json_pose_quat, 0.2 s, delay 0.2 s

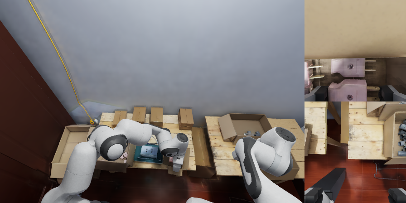R 259 -535 331, 0 2 -100, 3 -100 -2, 78. L 336 -201 32, -14 2 -99, -98 16 14, 58. Camera -41 -50 1140, 63 3 -77, 5 -100 0
{"right": {"position": [0.259, -0.535, 0.331], "rotation": [0.010, -1.000, -0.013, 0.002], "gripper": 0.078}, "left": {"position": [0.336, -0.201, 0.032], "rotation": [0.049, 0.647, -0.759, -0.053], "gripper": 0.058}}

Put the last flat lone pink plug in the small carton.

{"left": {"position": [0.334, -0.199, 0.034], "rotation": [0.048, 0.648, -0.758, -0.054], "gripper": 0.053}}
